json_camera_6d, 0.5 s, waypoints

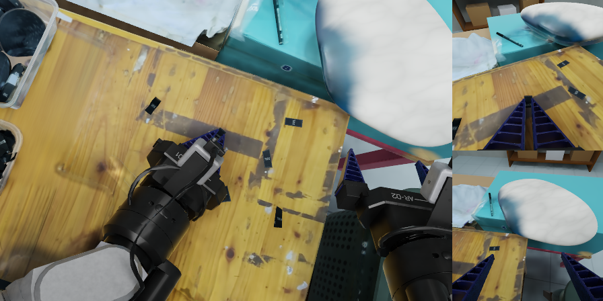R 223 14 634, 0 -73 68, 97 16 17, 102. L -13 -21 698, 48 -65 59, 76 64 8, 11. Camera 704, 19 -11 -97
{"right": {"position": [0.223, 0.014, 0.634], "rotation": [0.239, -0.659, -0.713, 0.971, 0.164, 0.174], "gripper": 0.102}, "left": {"position": [-0.013, -0.021, 0.698], "rotation": [0.430, -0.408, -0.805, 0.765, 0.639, 0.084], "gripper": 0.011}}

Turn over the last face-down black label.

{"right": {"position": [0.222, 0.014, 0.634], "rotation": [0.239, -0.659, -0.713, 0.971, 0.163, 0.174], "gripper": 0.103}, "left": {"position": [-0.021, -0.011, 0.699], "rotation": [0.428, -0.408, -0.806, 0.764, 0.639, 0.082], "gripper": 0.009}}
